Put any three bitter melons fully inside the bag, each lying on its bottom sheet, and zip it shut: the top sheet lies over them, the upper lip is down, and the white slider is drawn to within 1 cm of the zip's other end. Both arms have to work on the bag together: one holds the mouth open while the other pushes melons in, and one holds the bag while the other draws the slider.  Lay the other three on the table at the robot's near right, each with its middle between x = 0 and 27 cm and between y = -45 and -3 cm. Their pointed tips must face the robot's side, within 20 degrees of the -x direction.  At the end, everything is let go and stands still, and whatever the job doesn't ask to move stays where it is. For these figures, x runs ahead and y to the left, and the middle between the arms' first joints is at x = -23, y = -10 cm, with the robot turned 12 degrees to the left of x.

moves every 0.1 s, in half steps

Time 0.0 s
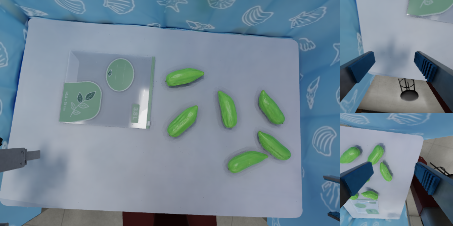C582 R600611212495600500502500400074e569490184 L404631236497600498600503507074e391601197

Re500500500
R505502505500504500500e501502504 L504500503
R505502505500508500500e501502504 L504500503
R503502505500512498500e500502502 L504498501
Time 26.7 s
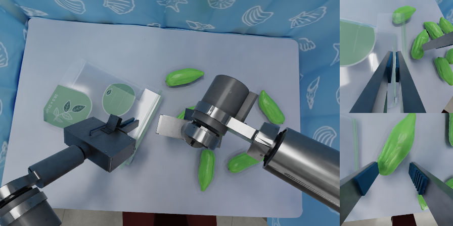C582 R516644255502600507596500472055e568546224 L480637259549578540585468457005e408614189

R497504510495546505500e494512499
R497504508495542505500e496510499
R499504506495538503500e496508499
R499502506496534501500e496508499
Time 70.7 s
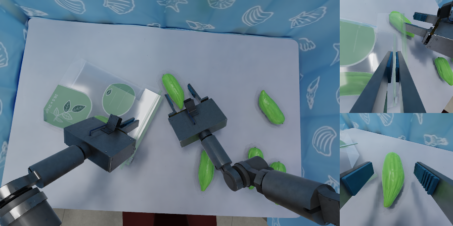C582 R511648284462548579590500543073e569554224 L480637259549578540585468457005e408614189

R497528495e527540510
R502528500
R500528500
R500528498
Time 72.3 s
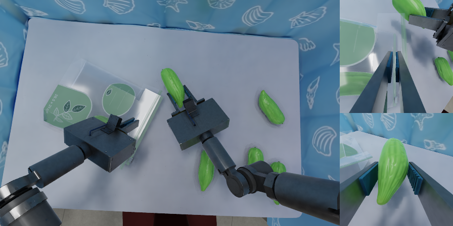C582 R510639284461548579590500544046e575549226 L480637259549578540585468457005e408614189

R500488502e514500504
hold
hold
hold
R500502500502498500490e500502500
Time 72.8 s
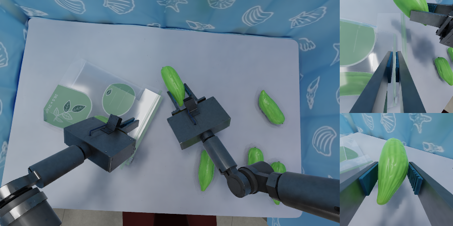C582 R511638284461548579590500544046e577548226 L480637259549578540585468457005e408614189

R500508498504488503490e504504501
R503516490506478503490e508502501
R509528479504472501490e510504501
R514538470500470498490e512504502
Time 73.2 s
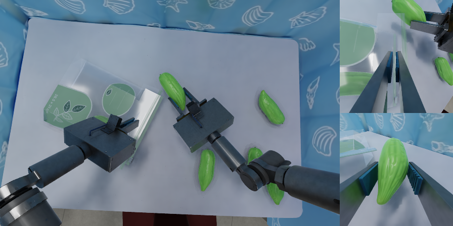C582 R512643280448545572581501558046e578549227 L480637259549578540585468457005e408614189

R521540469497474495490e510504501
R515528478497482495490e506500501
R507510491498492498490e504500501
hold
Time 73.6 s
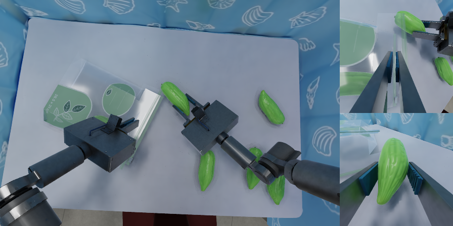C582 R514648276441548565575500567046e579550227 L480637259549578540585468457005e408614189

hold
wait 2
R490502497502496500490e494502499
R469502488504482503490e480506495
R447504472503466505490e469508490
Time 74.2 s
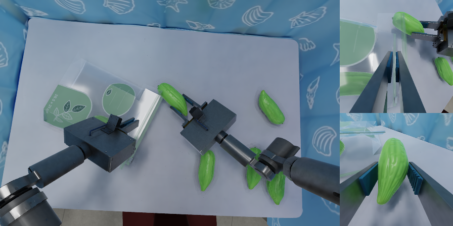C582 R510648275435546560568501573046e577551226 L480637259549578540585468457005e408614189

R435512456502456500490e462510486
R441518447501454496490e460510484
R456520451499460496490e466510485
R474514468499476496490e479506491
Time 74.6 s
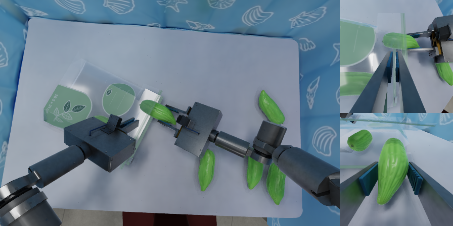C582 R500651266421547539544501590046e570553223 L480637259549578540585468457005e408614189

R492506487501490496490e492502497
hold
hold
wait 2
R489502505
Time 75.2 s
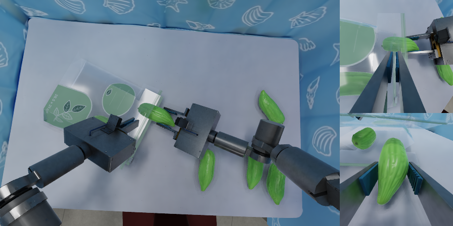C582 R499652265420548536542500591046e569553223 L480637259549578540585468457005e408614189

R478502511
R476504511
R476504511e511514506
R474504510e515516506
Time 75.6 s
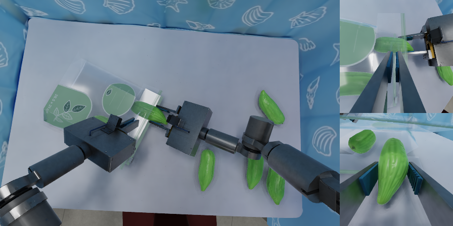C582 R492652267420548536541500591046e568555223 L480637259549578540585468457005e408614189

R487504508
R485504508
R478504511
R476506511
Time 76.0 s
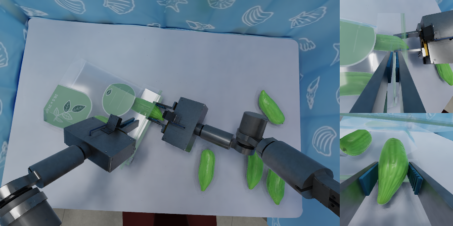C582 R489653270420548536542500591046e568557223 L480637259549578540585468457005e408614189

R476506511e506520501
R476506511e508520503
R487504508
R496502499500500500514
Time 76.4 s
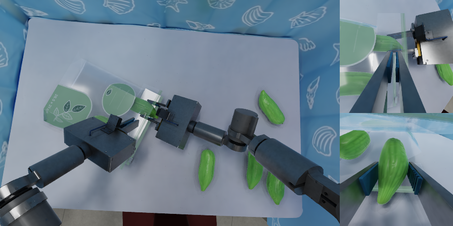C582 R485654271420548536541500591049e568560223 L480637259549578540585468457005e408614189

R498500500500500500513
R500500500500500500507
hold
hold
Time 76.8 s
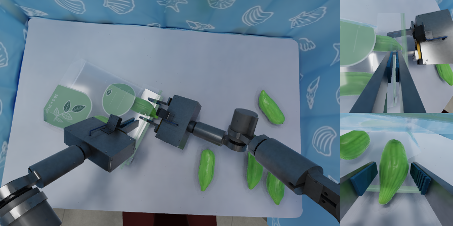C582 R485654271420548536541500591060e569561223 L480637259549578540585468457005e408614189

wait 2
R509500493503502507500
R518500486505502511500
R524502487505504511500
R524502487505502511500
